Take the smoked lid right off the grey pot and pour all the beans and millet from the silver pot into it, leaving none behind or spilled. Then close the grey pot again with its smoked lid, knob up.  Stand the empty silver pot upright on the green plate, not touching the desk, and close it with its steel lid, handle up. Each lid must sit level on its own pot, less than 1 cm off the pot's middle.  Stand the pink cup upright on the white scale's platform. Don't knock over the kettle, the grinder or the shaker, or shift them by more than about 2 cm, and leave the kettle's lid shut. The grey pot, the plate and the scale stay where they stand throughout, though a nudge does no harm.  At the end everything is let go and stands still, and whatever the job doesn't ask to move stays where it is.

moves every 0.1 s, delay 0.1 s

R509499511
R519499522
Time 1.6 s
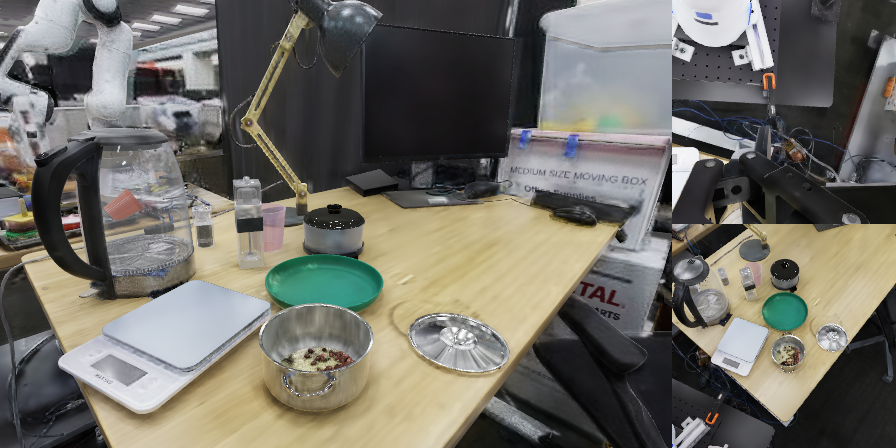C519 R385479328468592480411478540089e371413229

R529498533500501499500
R536496539
R540495542500501498500
R532495533
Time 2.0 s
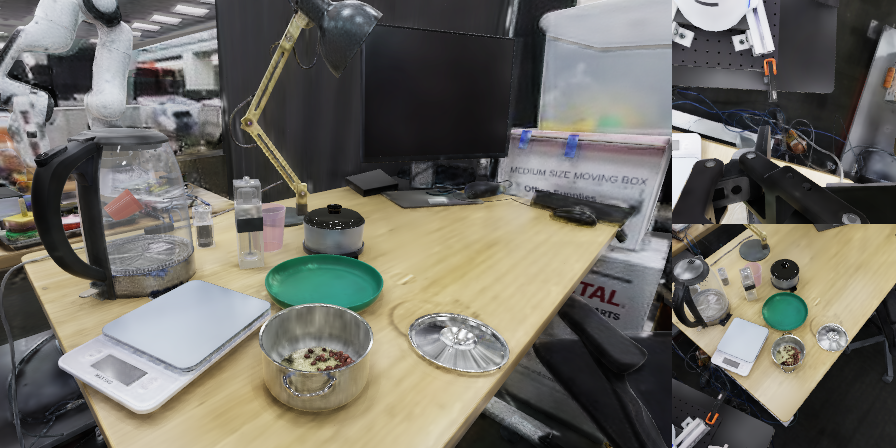C519 R391479335467593482412477542089e373409235

R533495532
R534494533500500497500
R538493537501501496500
R532494530501501496500
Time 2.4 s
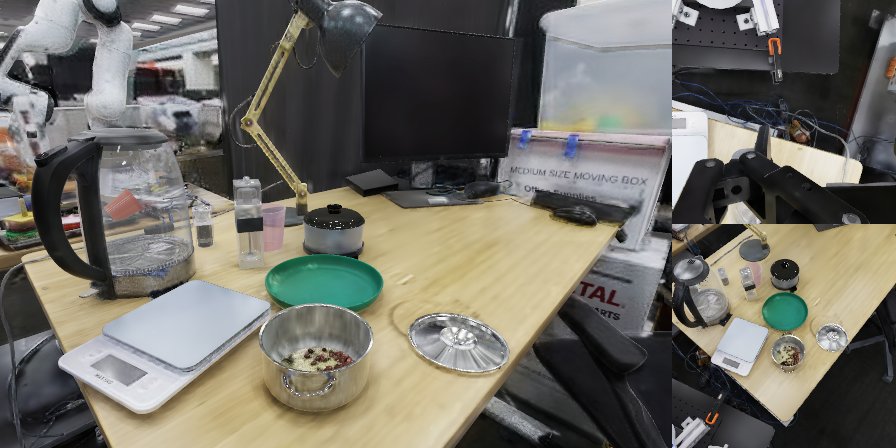C519 R398479345468593483413478543089e377405246

R533494531501501496500
R535495533501501496500
R539494537502502496500
R533495530501501496500
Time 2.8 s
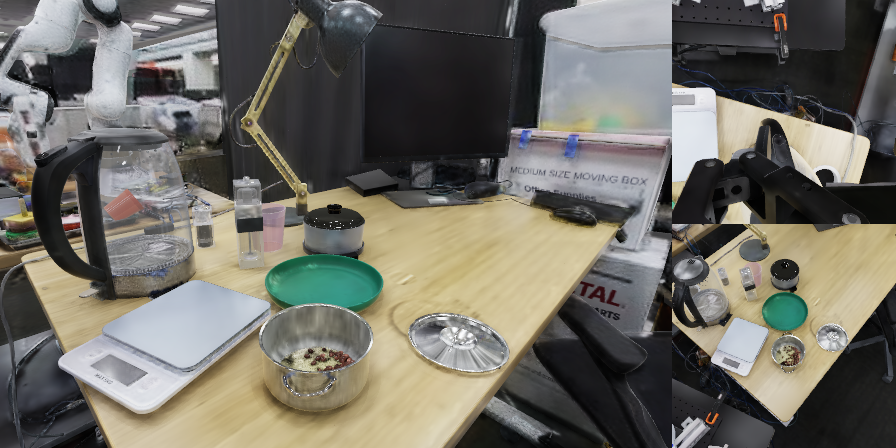C519 R406478354470594485413480546089e380402254

R534495531501501496500
R535495533501501496500
R538494537501502495500
R533495530501501496500
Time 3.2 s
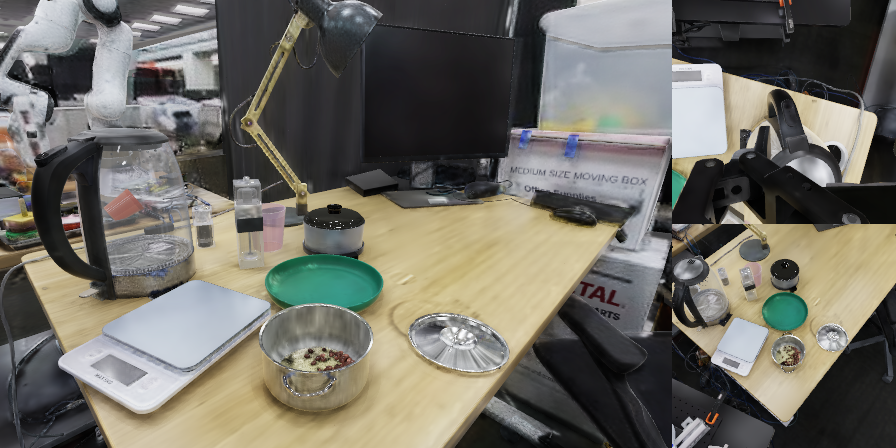C519 R414478362472595487414481548089e384401263

R534495532500502496500
R535495534500502496500
R539494538501502495500
R533495531501502496500
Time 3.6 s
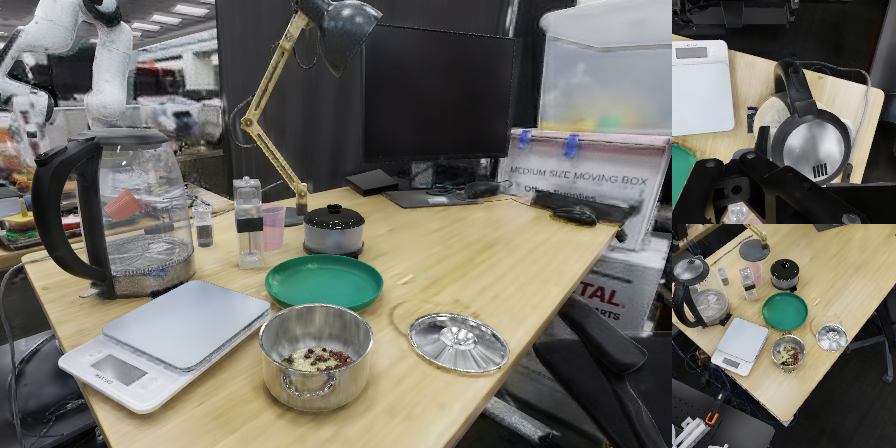C519 R422477371474596489415482550089e387401271

R534495533500502496500
R535495534500503495500
R538494538501503494500
R532495531500503495500
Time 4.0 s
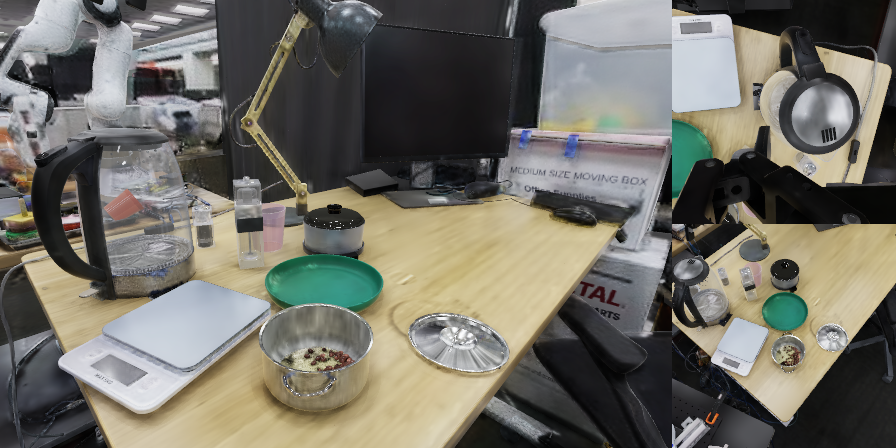C519 R430477380476597491416484552089e391402280

R533495532500503495500
R534496534500504495500
R538495538500505495500
R532495532500504495500
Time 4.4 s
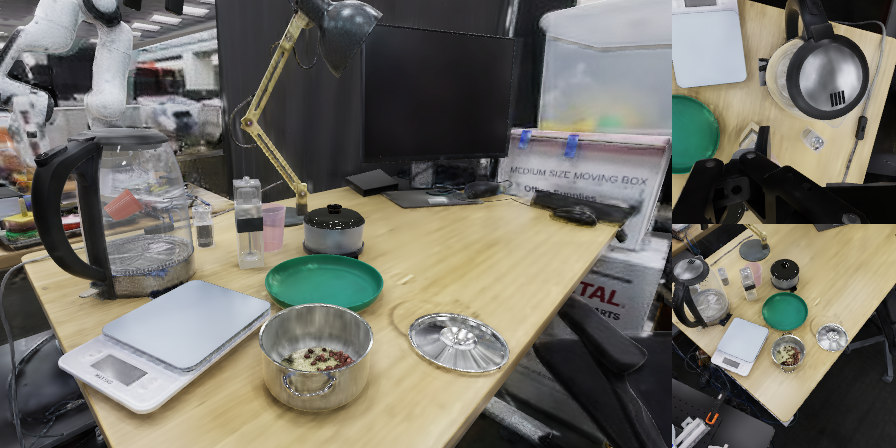C519 R438477389479597493417486553089e395404289

R533498533500504495500
R534500534500504495500
R537501537500505495500
R532500531500504495500
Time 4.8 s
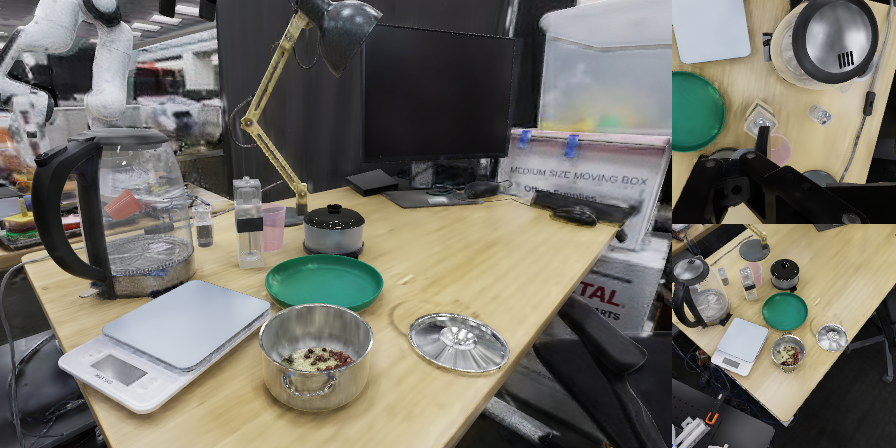C519 R446477398481598494418487555089e400407297

R533505532500504495500
R533509533500504495500
R535512536500505495500
R530509529500504495500
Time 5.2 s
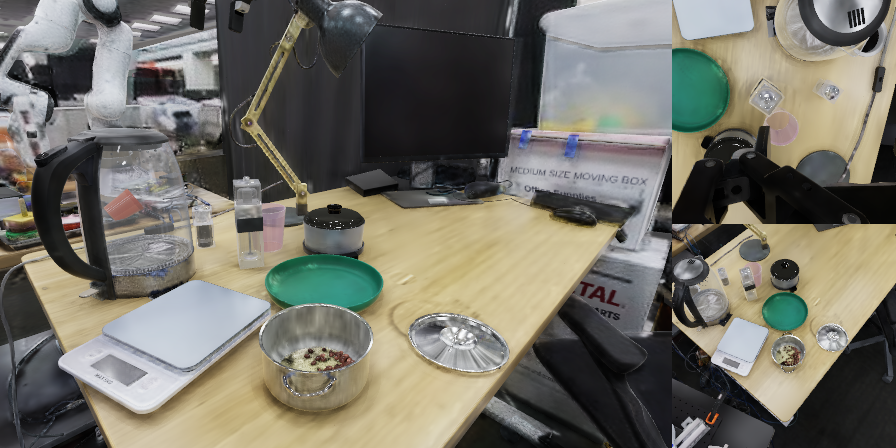C519 R454480406483599496419489558089e404411305

R528516527500504495500
R527523526500504494500
R526527525500505494500
R522534520500505494500
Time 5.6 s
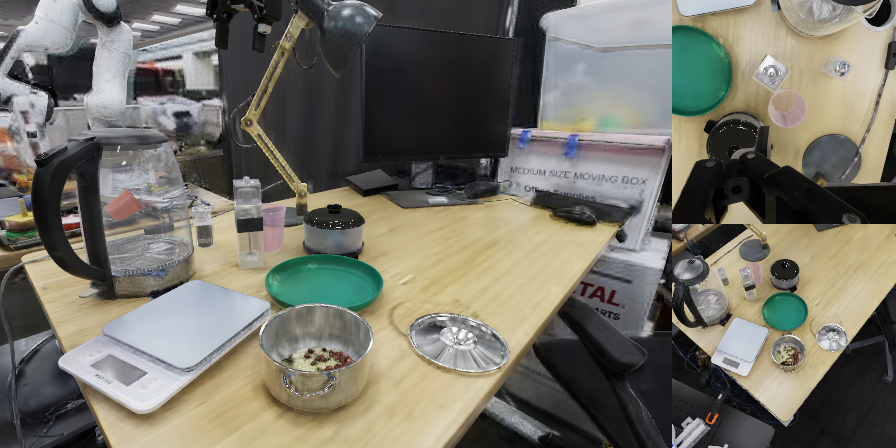C519 R460487413486599497421491560089e408417313

R518539515500505494500
R514542511501505494500
R509531505500504495500
R505532501500504495500
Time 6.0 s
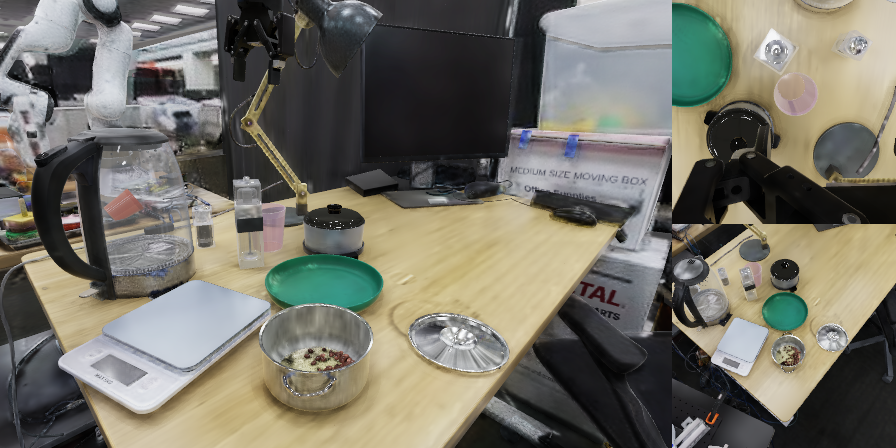C519 R465499418489599498423493563089e410421317

R502533499500504494500
R501539498501505494500
R500532497500504495500
R501534496500504495500
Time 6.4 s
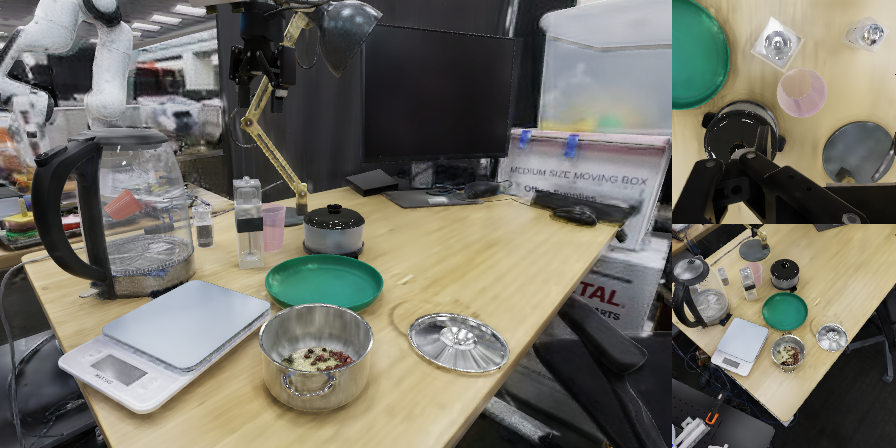C519 R466510419492600499425495566089e410422318

R502535497500504494500
R503540498500504494500
R502533498500503495500
R502535498499503495500
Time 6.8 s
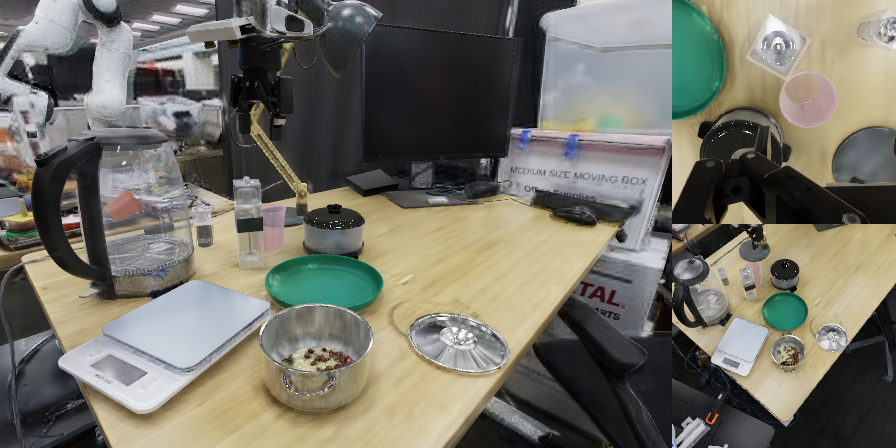C519 R465522419495600500426496568089e410422319

R503533498499503495500
R504532498500503495500
R504529499500502496500
R503520499500502496500
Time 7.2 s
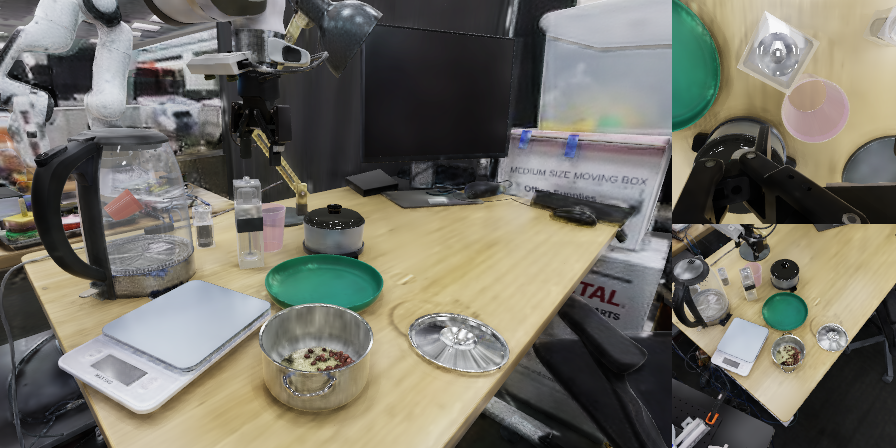C519 R465534418497600500428498569089e410425322

R503515499500501497500
R503511500500501497500
R502510500500501497500
R502510500
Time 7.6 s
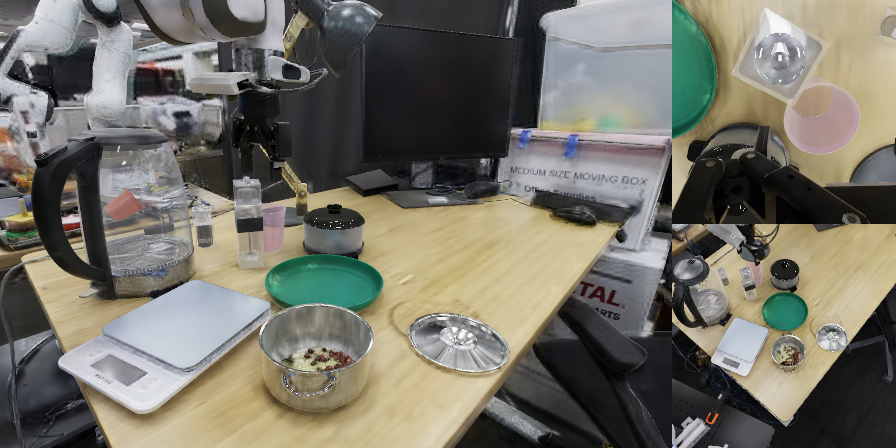C519 R465539418497600500428498569089e411426323

R502509500
R502509500
R502508500
R502508500
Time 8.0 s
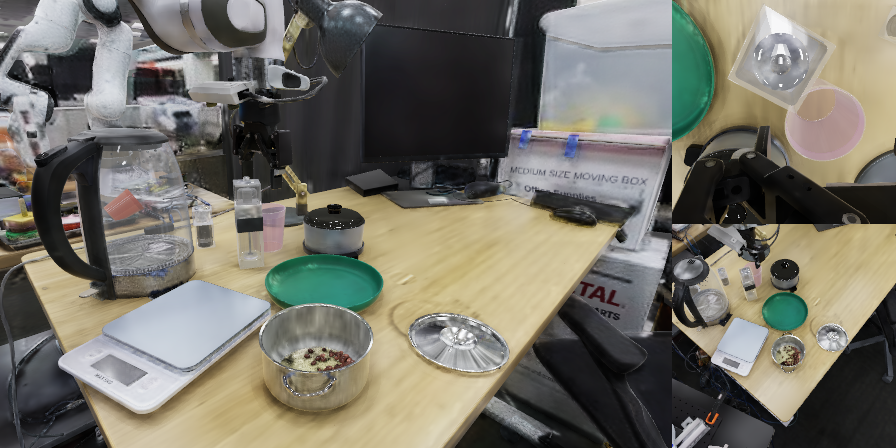C519 R466542418498600500428499569089e411427324

R502505500
R501503500
hold
hold
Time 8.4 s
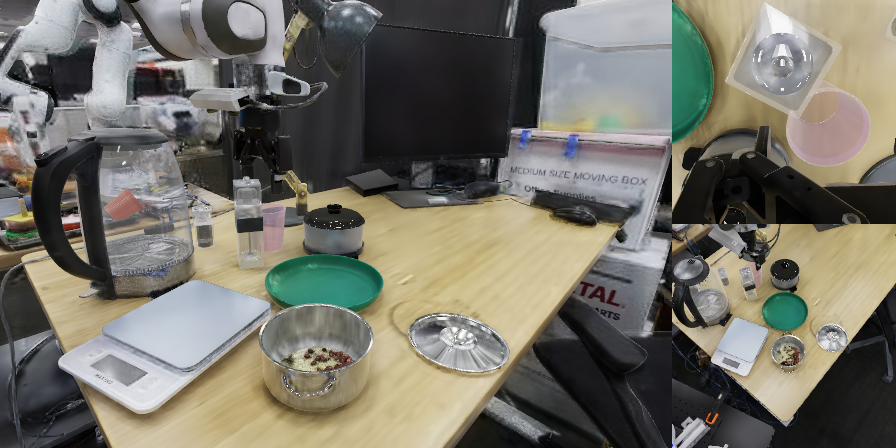C519 R466544418498600500428499569089e411428325

R501498500
R501498500
R501498500
R501498499
R501498498
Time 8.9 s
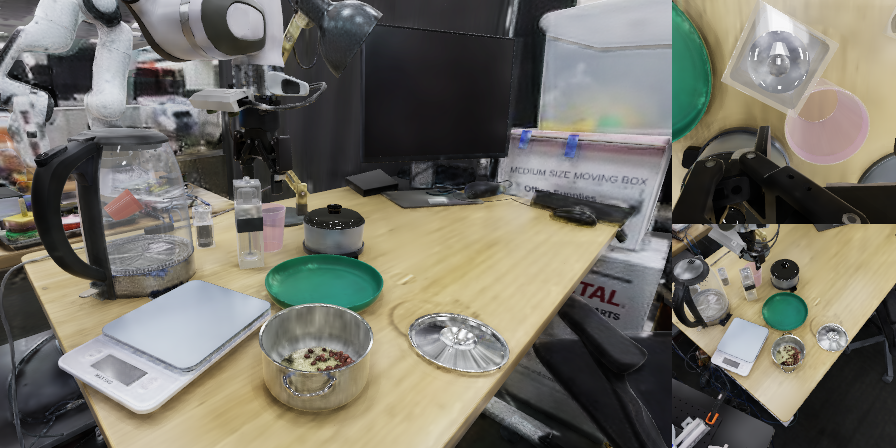C519 R466545419499600500428499570089e411428325

R501498498
R500498498
R500498498
R499498499
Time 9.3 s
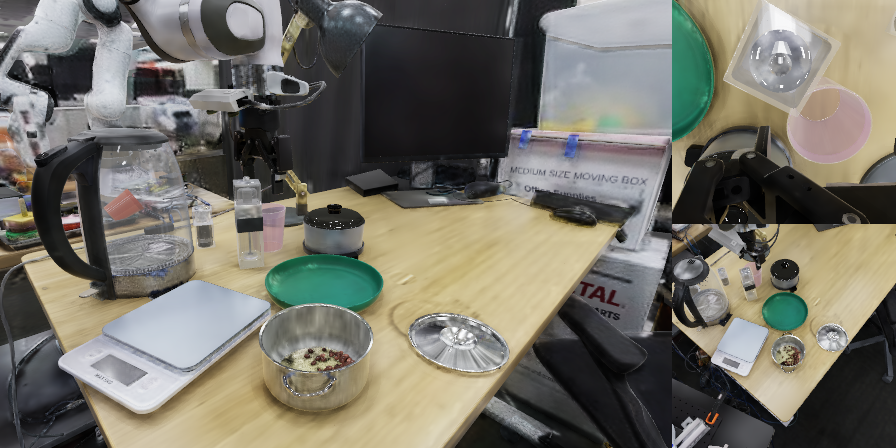C519 R466545418500600500429500570089e411428325

R499498499
R499498499
hold
hold
hold
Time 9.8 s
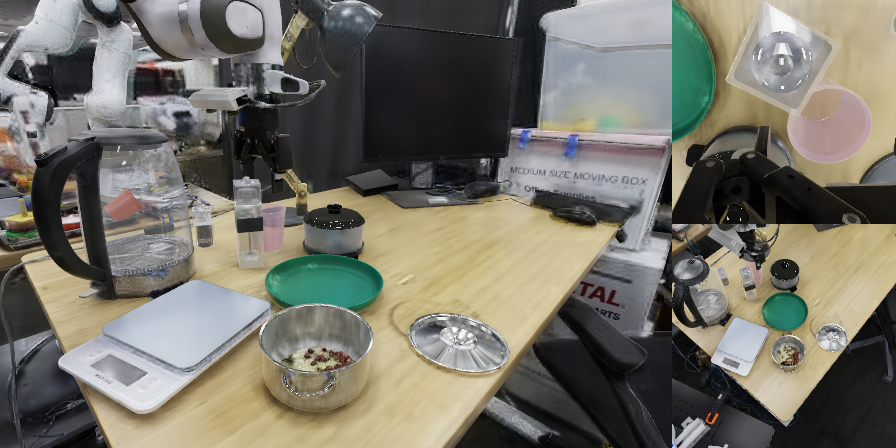C519 R466544418500600500429500570089e411428325

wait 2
R501512505
R501522509
R502523510
R502529511
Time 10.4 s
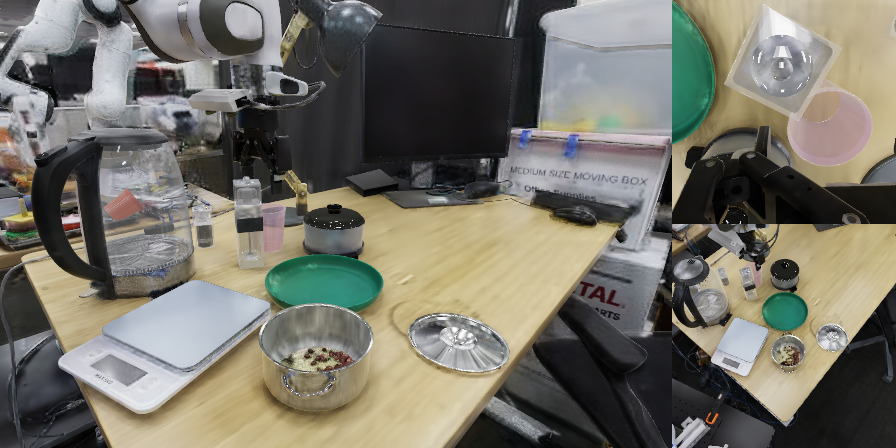C519 R466545418500600500428500570089e411428325

R503530512
R503526512
R503523512
R503520512
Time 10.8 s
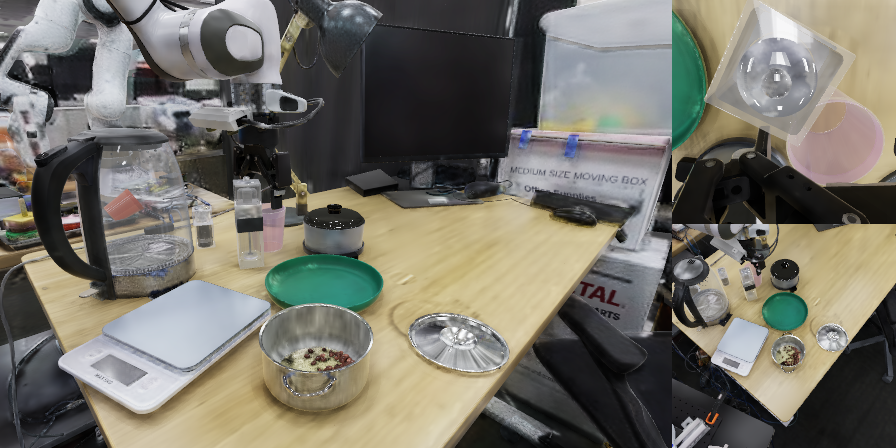C519 R466553418501600499428501570089e411431328

R503518512
R503516512
R503516512
R503513512
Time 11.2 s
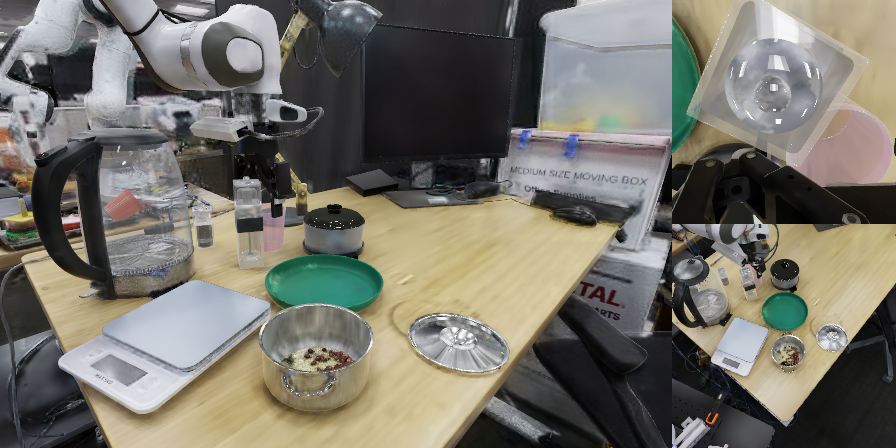C519 R466556418501600499428501570089e412433329

R503513512
R503513511
R503512511
R503511511
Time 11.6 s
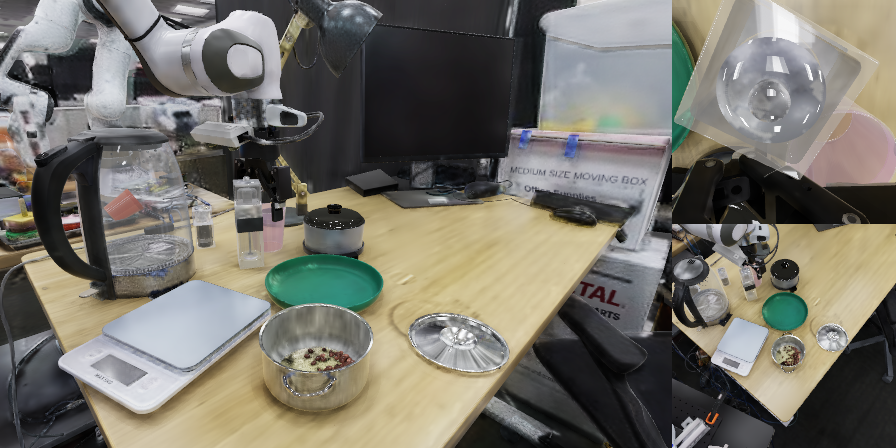C519 R466558418501600499428501569089e412434330

R503509511
R503508511
R503507511
R503507511
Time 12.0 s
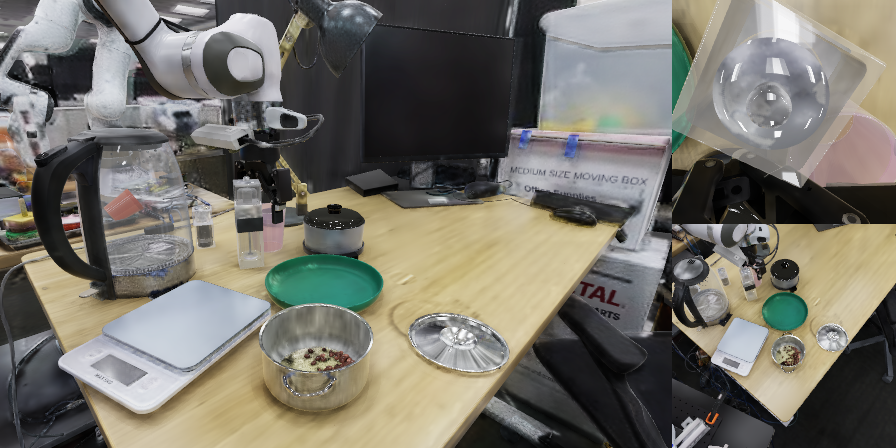C519 R466559418501600499428502569089e412435330

R502507510
R501506508
R501503504500501502460
R500500502500501502460
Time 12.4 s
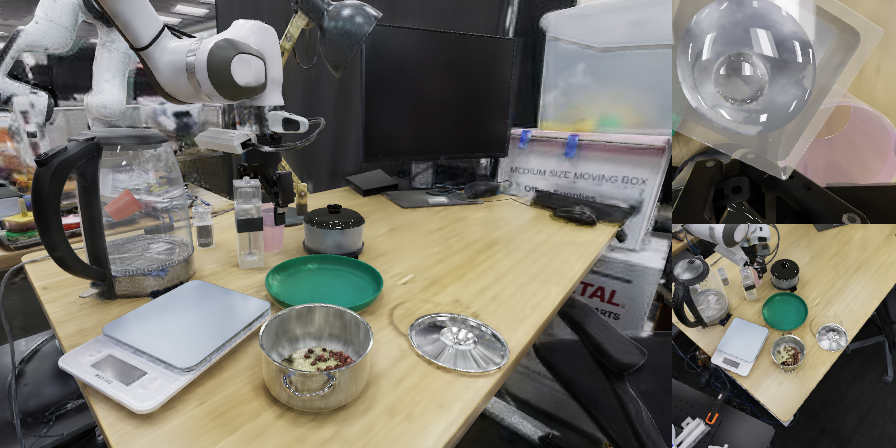C519 R467561421501600499428501569089e413437332

R499498499500501502460
R498497498500501502460
R497498497500500501460
R497498497500499501460
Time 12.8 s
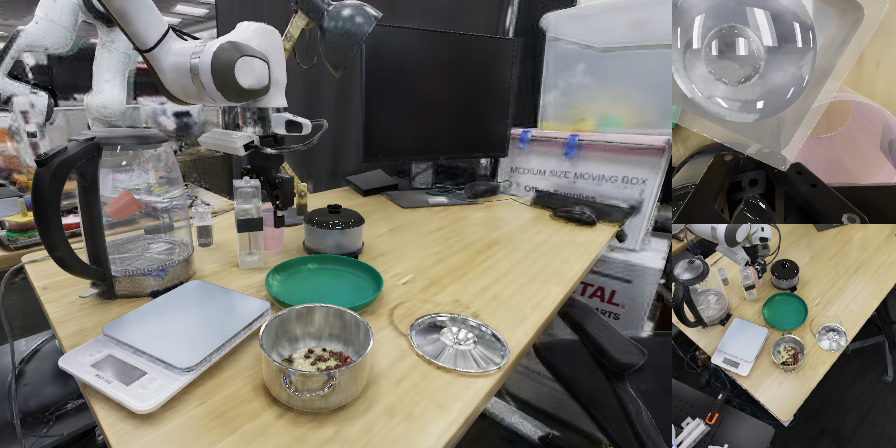C519 R467561422500600500429500571074e414438332

R497498498
R498498498
R499497498
R499497497
R499497497
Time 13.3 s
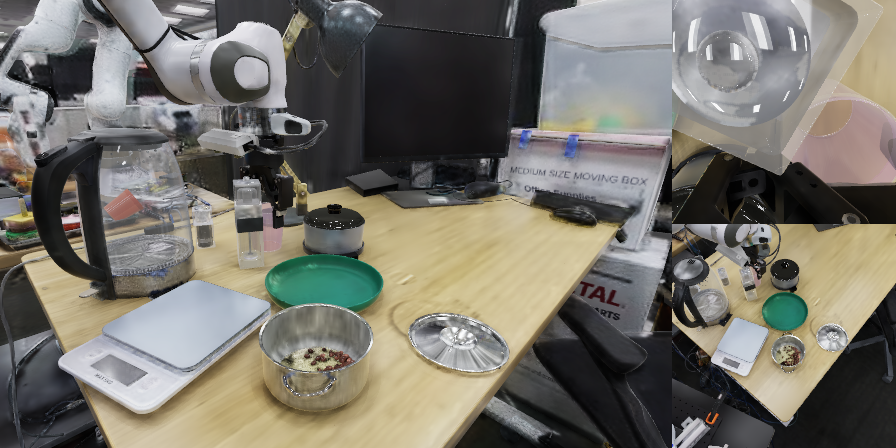C519 R467561422500600500429500571074e414438332

R499498498
R499498497
R499499497
R499500497
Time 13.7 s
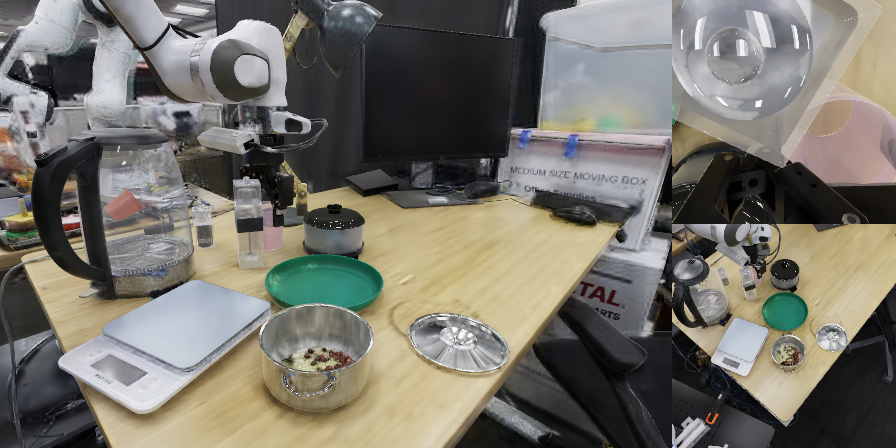C519 R467560422499600500428500570074e414437332

R499500498
hold
hold
hold
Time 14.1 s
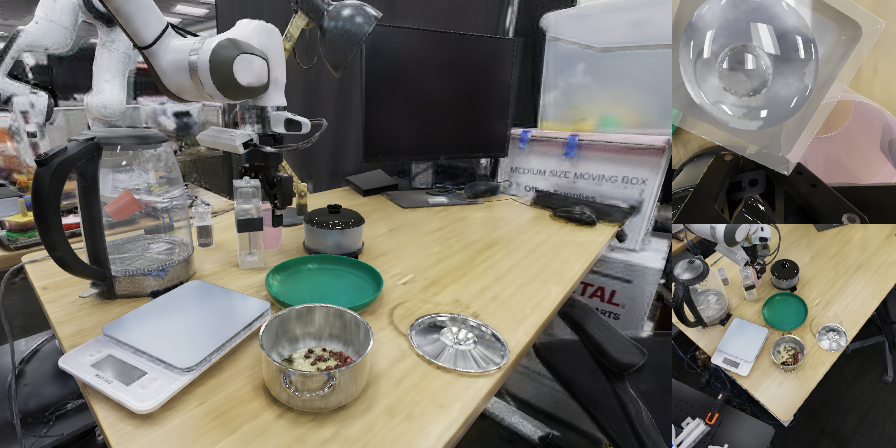C519 R466560421499600499428500570074e413436331

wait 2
R501489501
R501477501
R501457501
R500441499
R500427497
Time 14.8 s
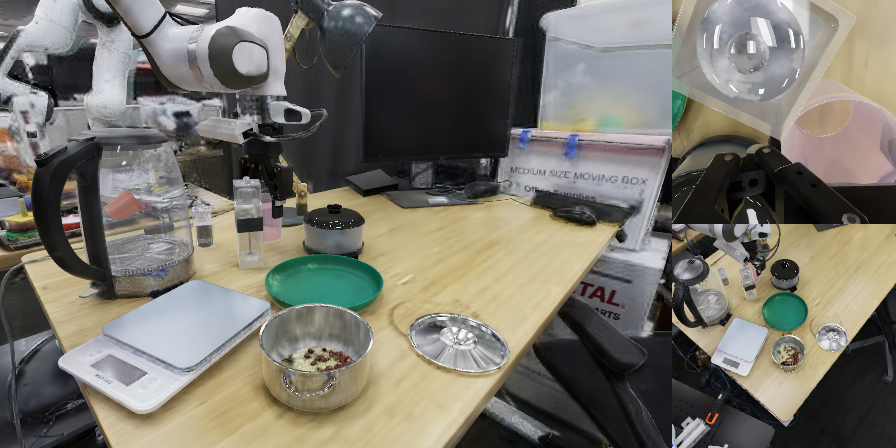C519 R466554422499600501428499570074e413434329

R502421496
R503419496498499499490
R505421497498498498490
R506429492498498497490
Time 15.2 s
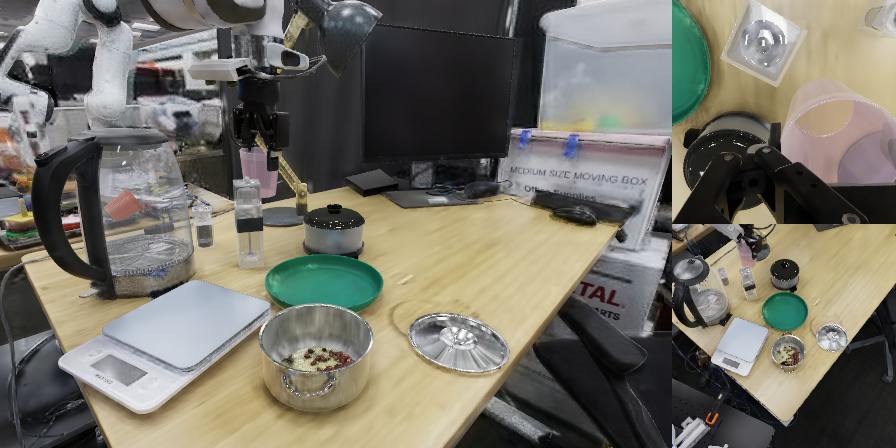C519 R465530421497600502428497569074e410425322

R507436487497498497490
R506453475497498496490
R505465465497499496490
R505479465497499496490
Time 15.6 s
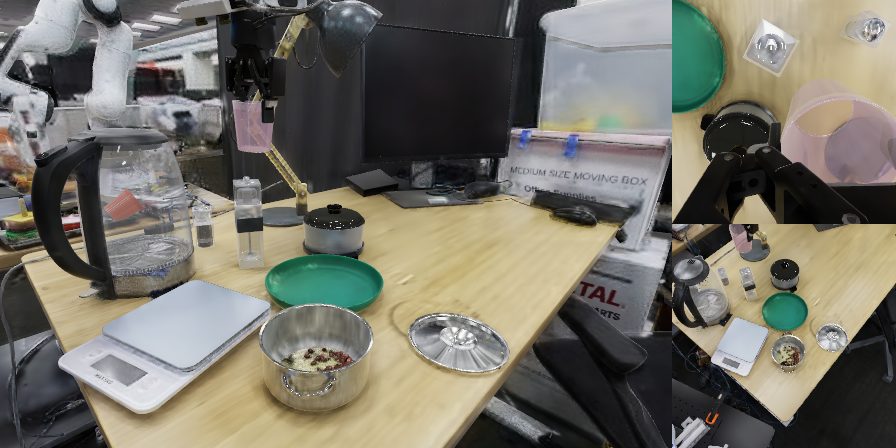C519 R464509417496600503427495568074e407417314

R503491457496499496490
R501498451496499496490
R500502447497499496490
R502502458498499496490
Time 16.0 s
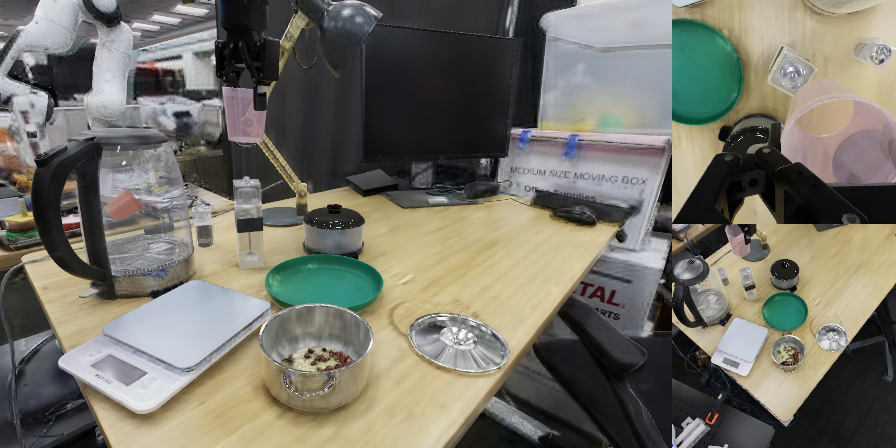C519 R462507408496600501426496568074e404412307

R502504457499499495490
R503507456499499495490
R503510452499499495490
R504508460499499496490
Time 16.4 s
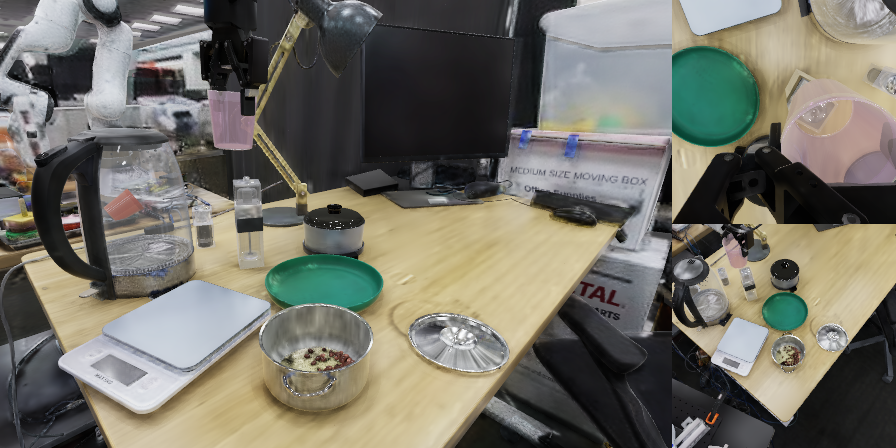C519 R460509394496600500426497567074e400407298

R503509460499499496490
R503510459500498495490
R503513455500498495490
R504511463499498495490
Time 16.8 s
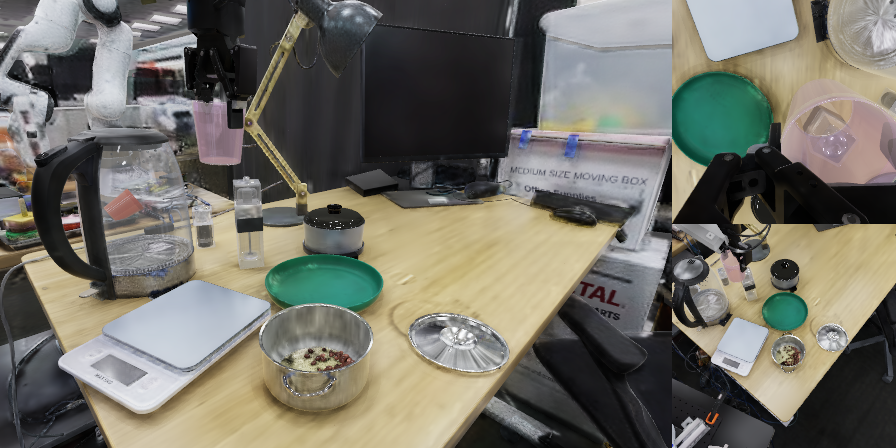C519 R458514383495600500425496566074e398404290

R504512462499499496490
R504513462500499496490
R504516458500499495490
R506513465500499495490
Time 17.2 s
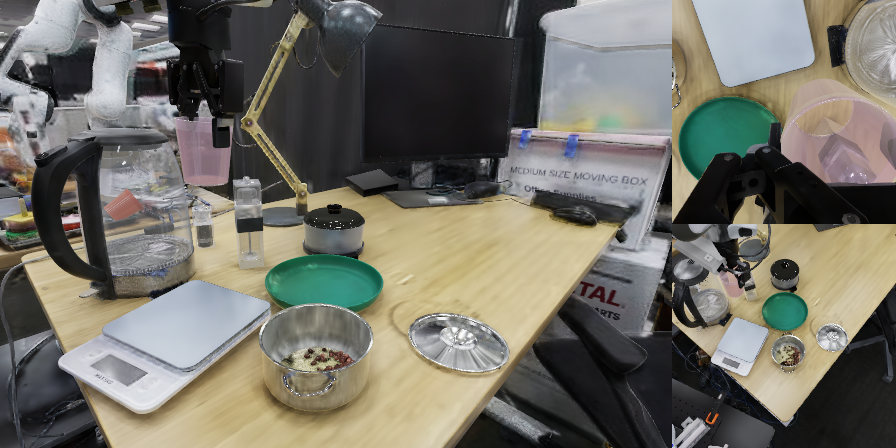C519 R456518374495600500425496566074e396403285

R505515465500498495490
R504517466500498496490
R504522463499498496490
R506517470499498496490
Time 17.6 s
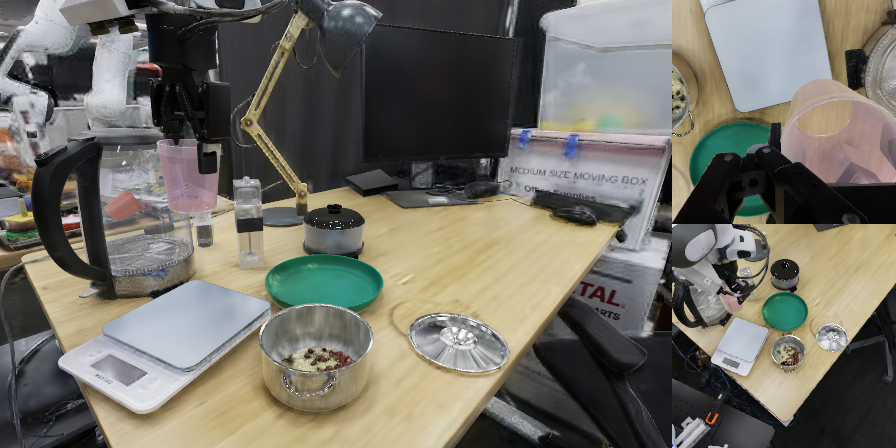C519 R454525363496600500424497565074e394402280

R506521473500498496490
R507524476500498496490
R507530475500499496490
R507524480500499496490
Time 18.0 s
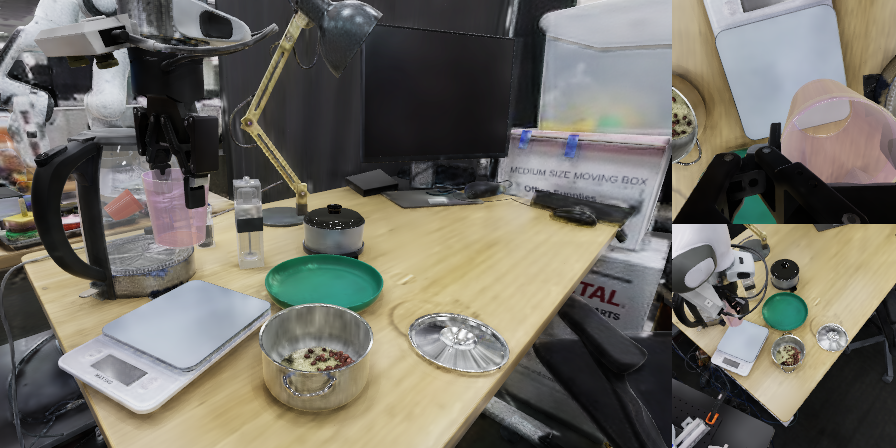C519 R453534354496600500423497564074e394402278

R509526485499499496490
R510527492499499497490
R512528496499499497490
R513528498499499497490
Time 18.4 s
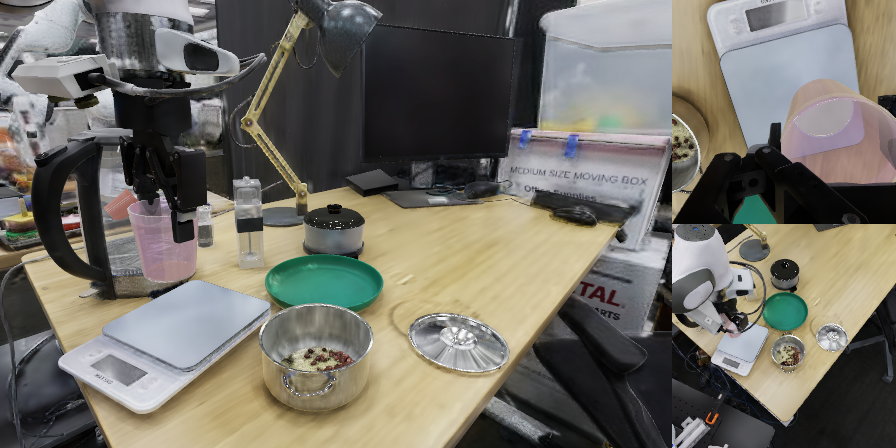C519 R451541350497600500423497564074e395402279

R513522500
R512519502
R512515504
R511513505
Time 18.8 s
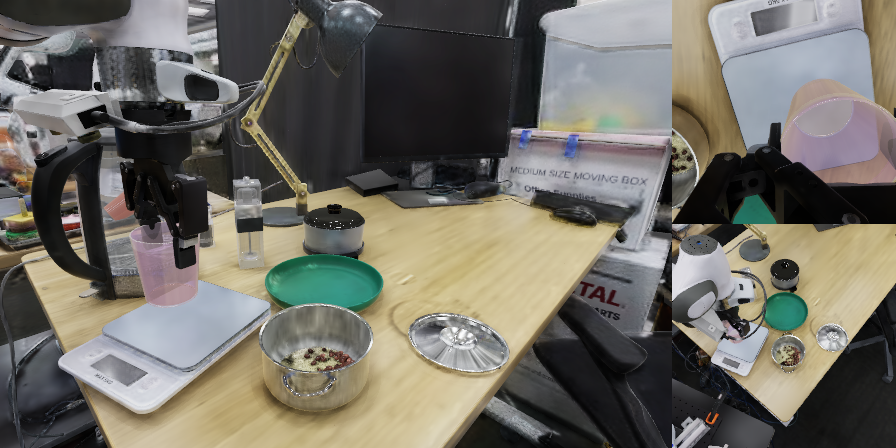C519 R452548348498600499422499563074e397403283

R510513505
R510512505
R509511505
R509510506
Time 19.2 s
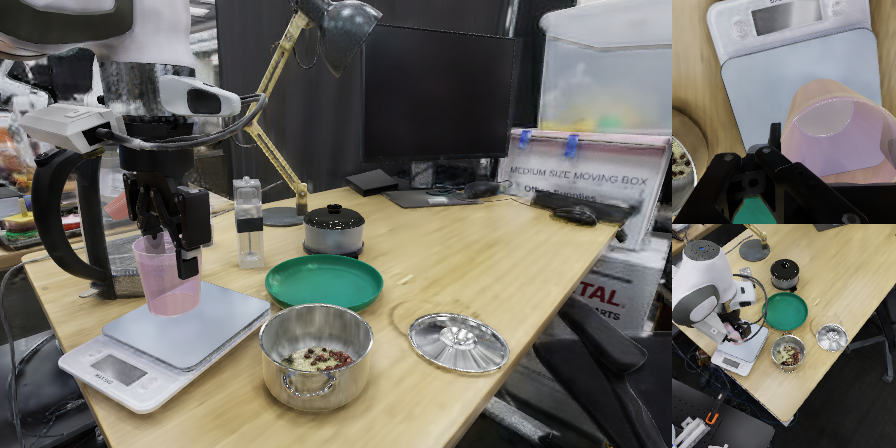C519 R452551348498600499423499563074e398403286

R509510506
R508508506
R508506507
R508504507
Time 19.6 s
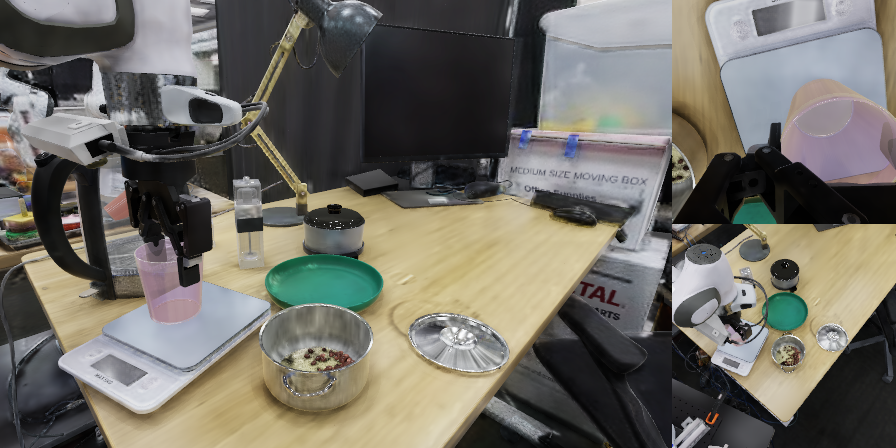C519 R452553347498600499423499563074e399404288

R508503507
R508502507
R508502507
R507502507500500499516
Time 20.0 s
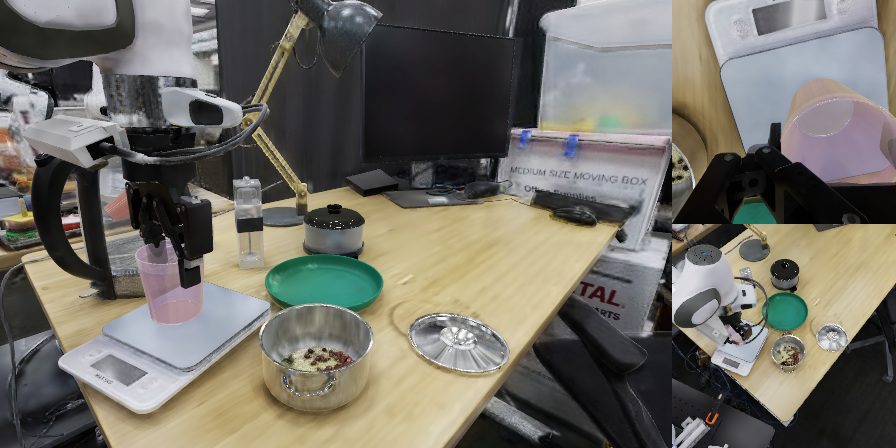C519 R453553348499600500423499563074e400404288

R506502506500500500516
R505501505500500500516
R503501503500500500512
hold
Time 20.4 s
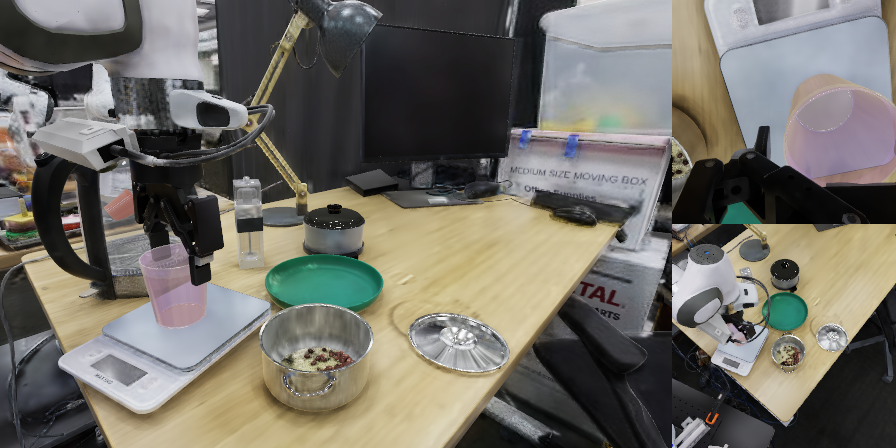C519 R454553349499600500423499563089e400405290

hold
hold
R499499499
R499499499
R498499499
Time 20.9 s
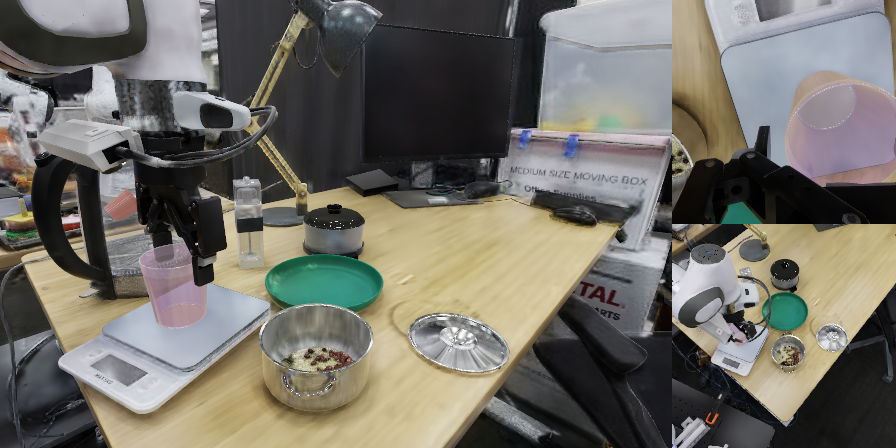C519 R455554349499600500423500563089e401405290

R498499499
R498499499
R499499499
R499499499
R499499499
R499499499
R499499499
R499499499
R499499499
R499499499
R499499499
R499499499
R499499499
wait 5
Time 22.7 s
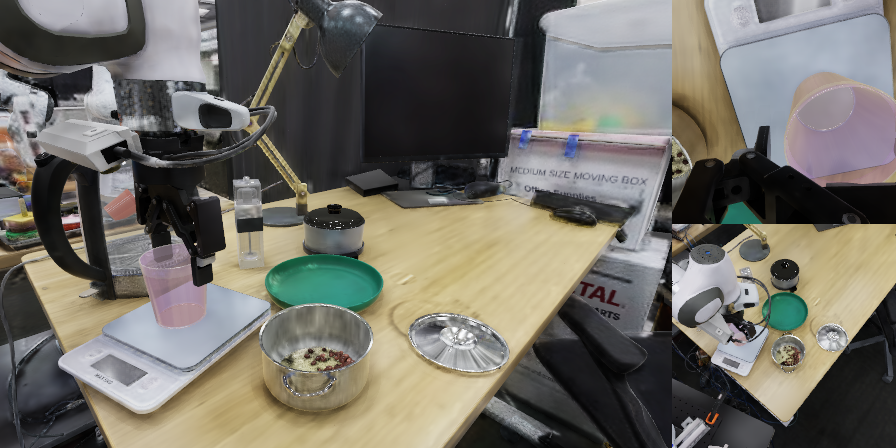C519 R455554349499600500423499563089e401405290

hold
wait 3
R500486500
R500471500
R502453502499500500494
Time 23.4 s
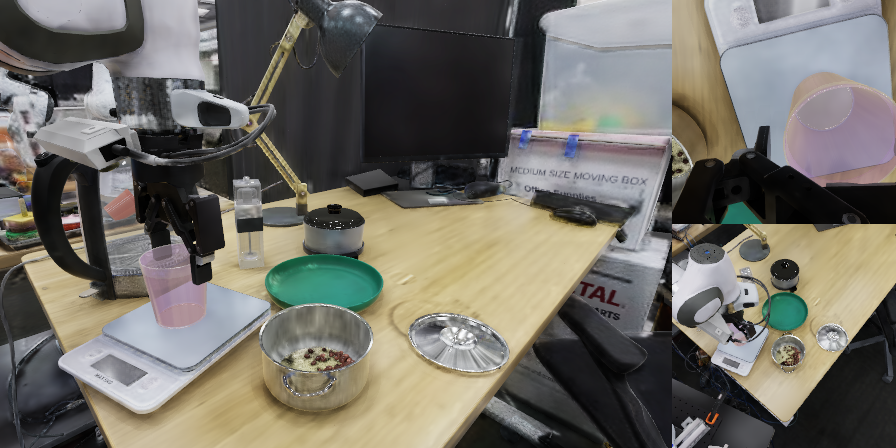C519 R454553349499600500423499563089e400404288

R504439505499500499493
R512435514499499498487
R519438521499500497492
R526453528498500497485
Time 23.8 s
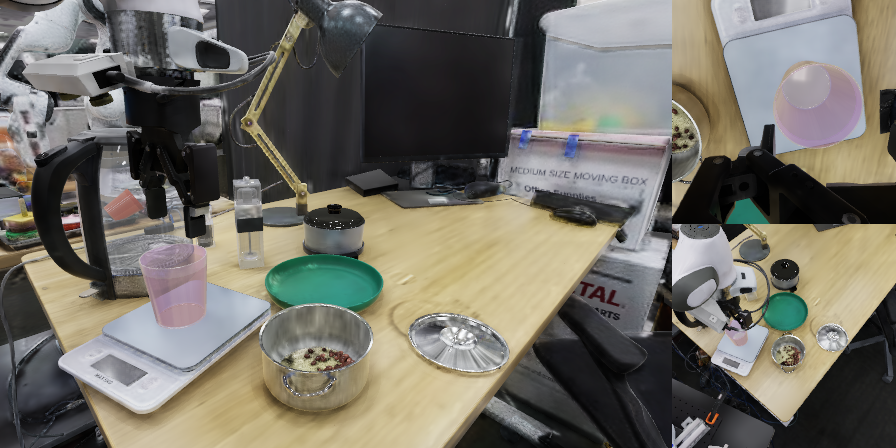C519 R454537352497600502422496562079e395402279

R531468534497500497491
R532481535496500497492
R533492540495500497490
R534500544495500497491
